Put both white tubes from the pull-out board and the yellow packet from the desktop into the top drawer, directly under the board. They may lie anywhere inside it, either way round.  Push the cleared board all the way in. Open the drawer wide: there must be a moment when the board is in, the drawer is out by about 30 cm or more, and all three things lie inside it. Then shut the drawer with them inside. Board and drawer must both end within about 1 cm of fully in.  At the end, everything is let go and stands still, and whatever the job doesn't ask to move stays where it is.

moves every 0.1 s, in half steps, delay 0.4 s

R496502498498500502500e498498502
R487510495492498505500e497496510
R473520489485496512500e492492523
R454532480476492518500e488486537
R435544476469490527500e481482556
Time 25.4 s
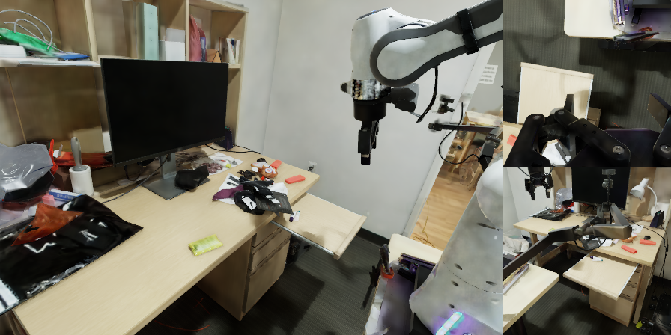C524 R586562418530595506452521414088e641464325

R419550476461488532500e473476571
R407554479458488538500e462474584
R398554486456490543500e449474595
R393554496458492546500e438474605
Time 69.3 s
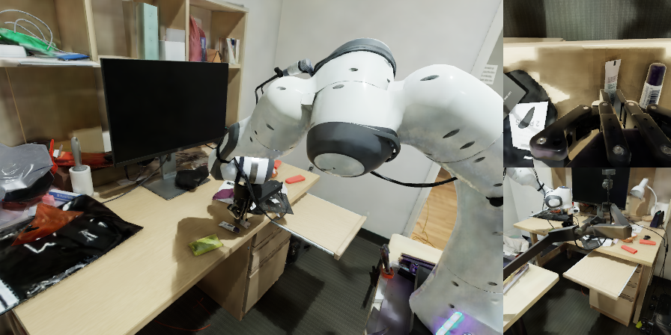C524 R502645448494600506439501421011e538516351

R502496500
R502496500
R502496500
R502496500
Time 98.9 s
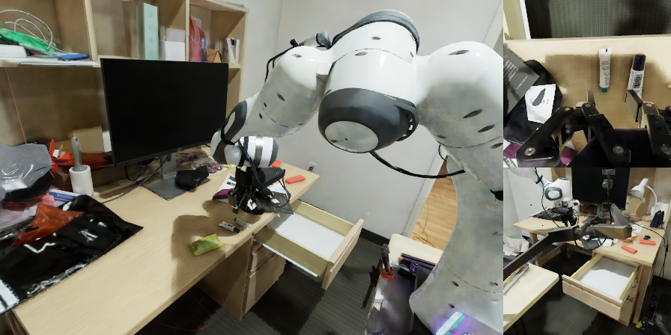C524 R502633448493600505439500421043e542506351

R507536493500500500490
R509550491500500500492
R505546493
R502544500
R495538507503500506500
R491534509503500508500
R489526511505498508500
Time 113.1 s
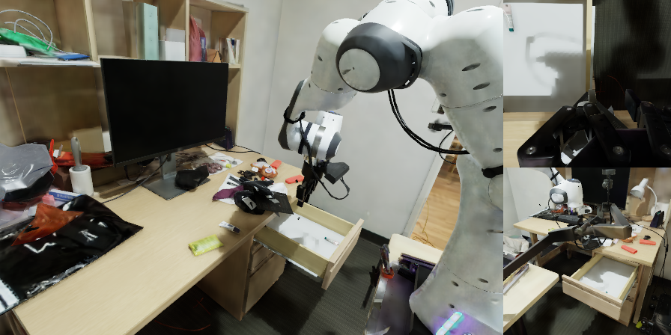C524 R557629460494600504440500420040e555489368

R342496467
R339502474
R339510476
R339518476
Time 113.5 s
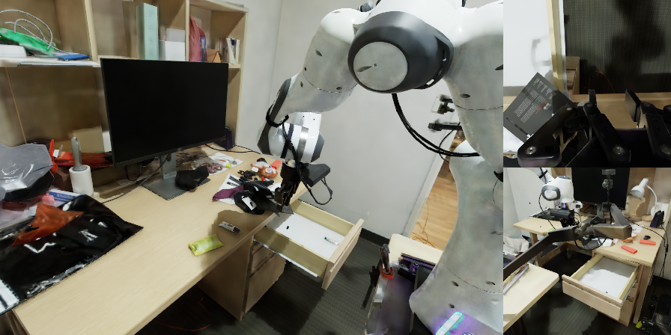C524 R537627448494600504440499420040e554488357

R339526474
R372538484
R403548495
R445542509
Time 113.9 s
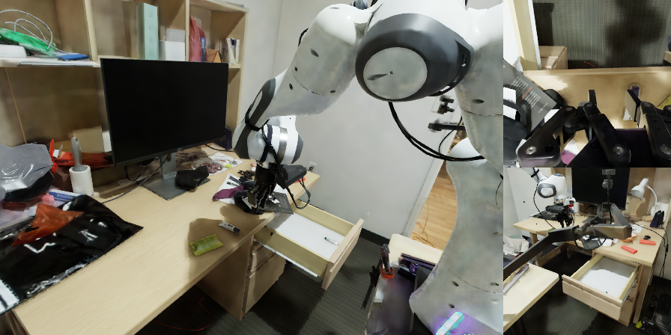C524 R514626440492600505440499420040e551490350

R470532517
R480520520
R482510518
R481506516
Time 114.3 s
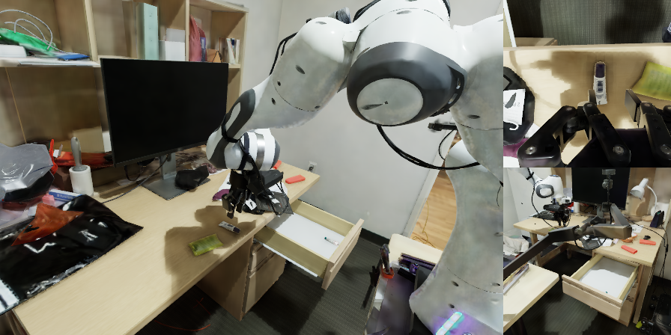C524 R498629434491599506440499420040e547496346

R483502510
R488502503
R494502497
R499502494
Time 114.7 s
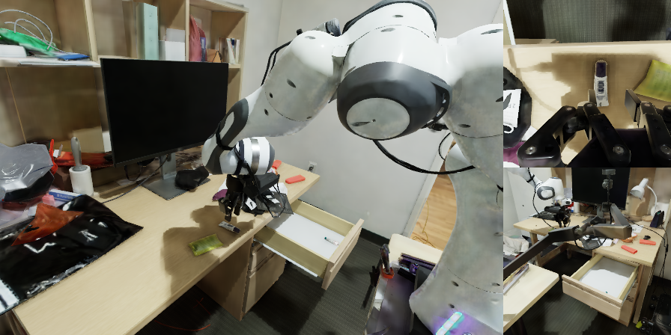C524 R496632435494600506439501421040e545500346

R502500496
R504498498
R504496500
R504496500
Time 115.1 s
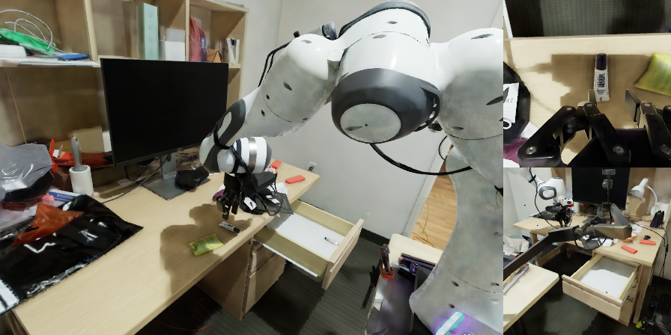C524 R494633437493600505439500421040e544502347

R504496500
R504496500
R504496500
R504496500
R504496500
R512518499
R518534498
R520546500
R514542503
R507544505
R499540508
R495538509
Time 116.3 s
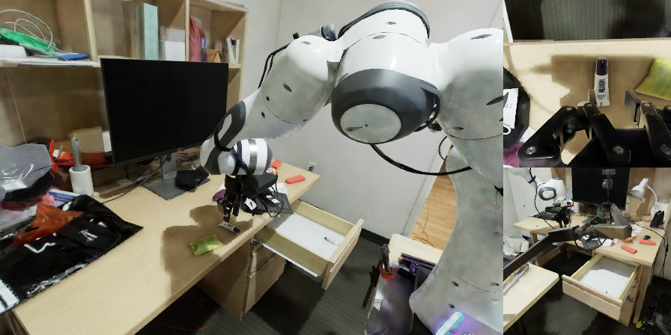C524 R495634436495600505439501421040e544502348

R491530509503498506500
R489528511503498506500
R485528512503498506500
R485530512501496506500
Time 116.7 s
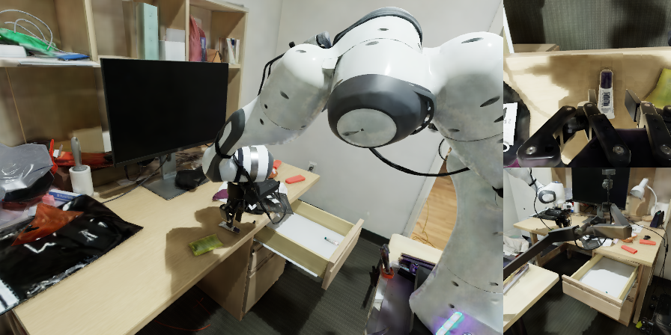C524 R498639436496600505438501421040e543504348

R483532512501496506500
R485530514502496504500
R485526514
R485520514502496504500
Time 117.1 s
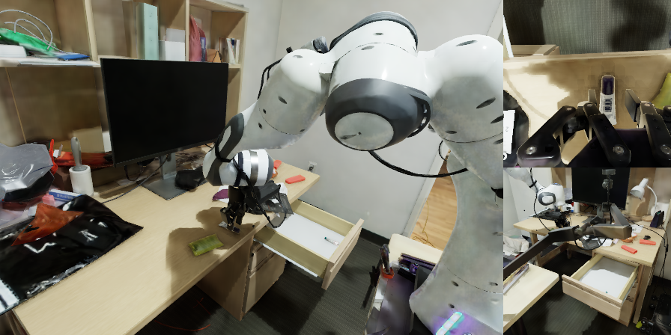C524 R498642435495600505438501422040e542505349

R485516512503498506500
R485514512503498506500
R485514512503498506500
R487512511
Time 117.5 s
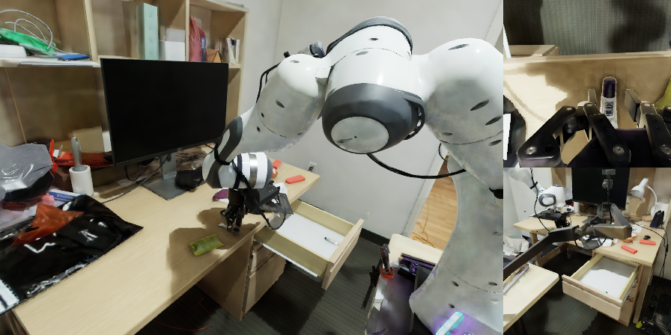C524 R498644436496600504438501421040e541507350

R489512509
R493510507
R496506504
hold
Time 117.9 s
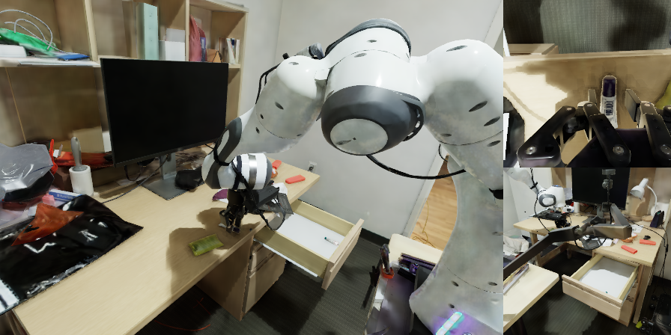C524 R497645436494600505438500421040e541507350

hold
hold
R500496498
R502496498
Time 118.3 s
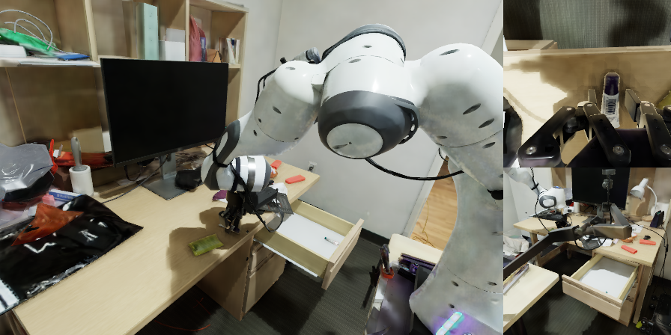C524 R497646437493600505439500421040e541509351

R502496498
R502496498
R502496498
R502496498
R502496498
R502496498500500500460
R502496498500500500460
R502496498500500500462
R502498498500500500472
R504500498500500498480
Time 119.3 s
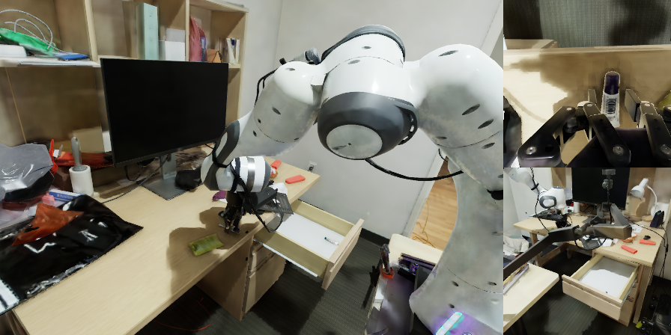C524 R496646437493600506439500421039e540509351

R504500498500500498480
R504500498500500498481
R504500498
R504500498
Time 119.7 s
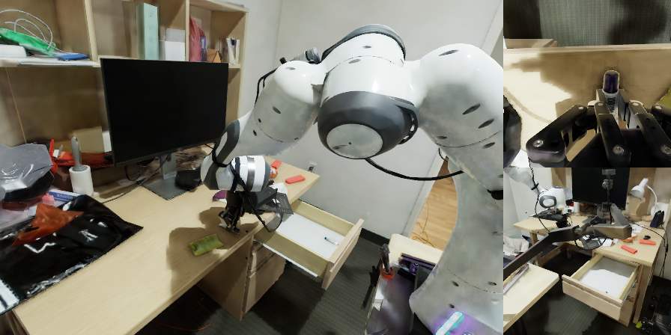C524 R496646437493600506439500421019e541509351

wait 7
R504464498
R506428495
R509398493
R513378485
R546386497494502505490
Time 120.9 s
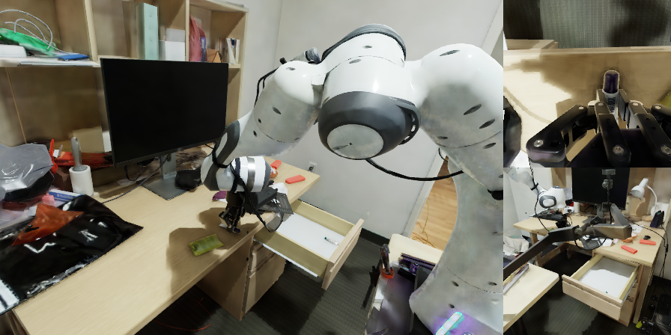C524 R497646437494600506439501420019e541508350

R577398510492502505490
R620440532492502503490
R645472548492498503490
R657498561492496503490
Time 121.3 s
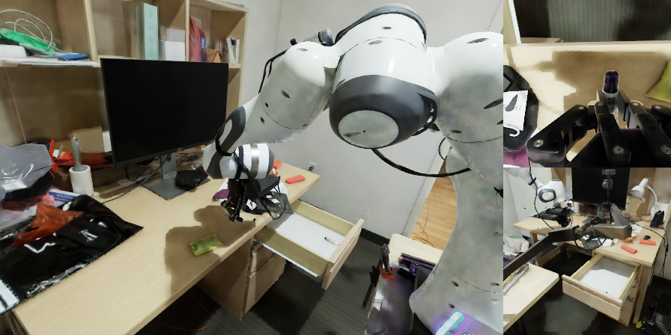C524 R498636439495600508440504420019e543503347

R657508569494496505490
R650510578497496508490
R645508582499496510490
R641506585501496510490
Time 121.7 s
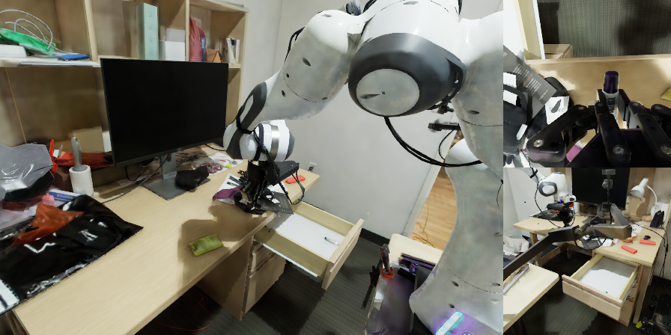C524 R515624445496600507438503422019e549492349

R639506587503496510490
R639508587503498510490
R637508589503498510490
R640512591503498508490
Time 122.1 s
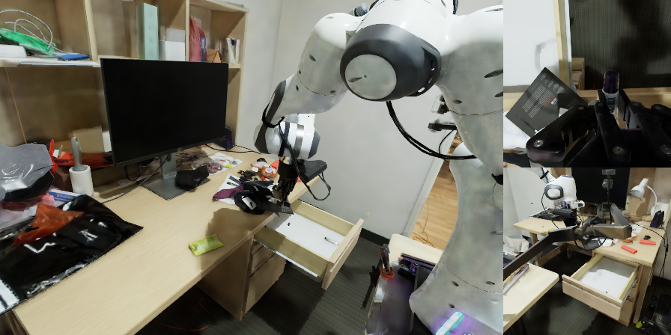C524 R542627455497600504438502421019e552490360

R638516591503496508490
R636528595501496508490
R632542600503496508490
R618576597503496506490
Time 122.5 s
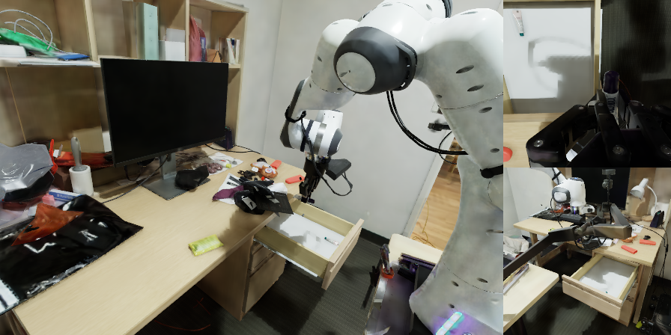C524 R566628467497600505438501422019e556490373

R604606592502496504490
R570640576502494502490
R544664562502494502490
R519678548502494500490
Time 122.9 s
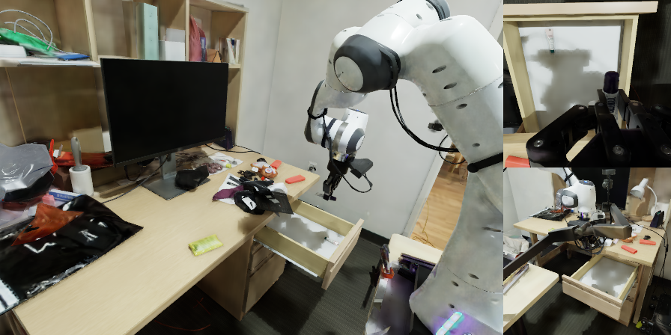C524 R587629476495600504437500422019e562492385

R506684542502494500490
R504686542504496500490
R504686542506496499490
R506674542508496499490
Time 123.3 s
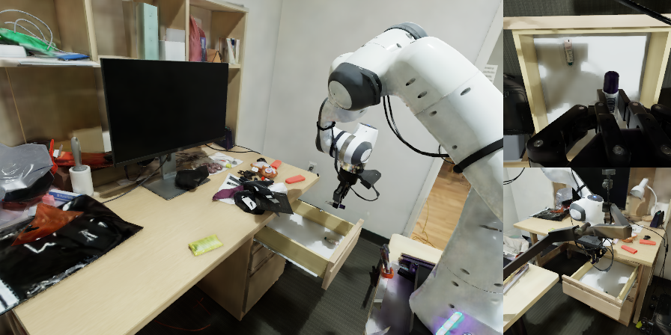C524 R602645484493600504437498422019e566505401

R508662539508498501490
R506642538508498501490
R504626536508498501490
R501602534508498501490
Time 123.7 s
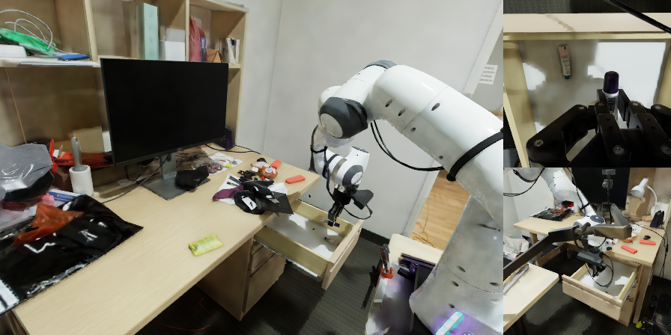C524 R603669485493600502438497421019e566523409

R499584532508498503490
R499568528508500503490
R499558526508502503490
R500546524508502503490
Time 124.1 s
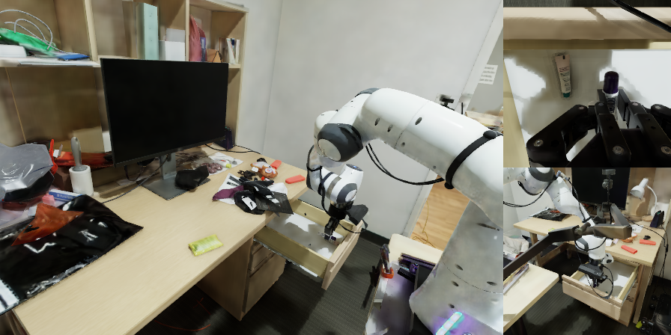C524 R603686486494600502439498421019e569538413

R500536522506502503490e527528513
R500528520506502503490e525522514
R500524518506502503490
R502522516504502504490
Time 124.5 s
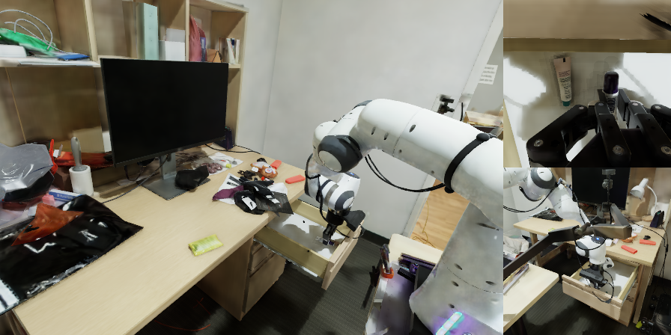C524 R603693487495600502440498420019e570545414

R501520514
R503520512
R503516510
R503510506
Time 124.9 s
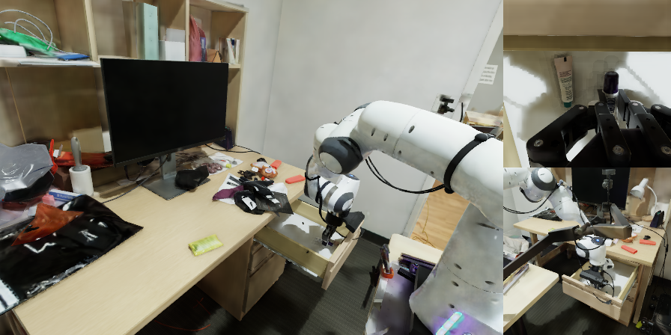C524 R603695488494600503439499421019e571546414

R500504502
hold
R496498498
R498496498
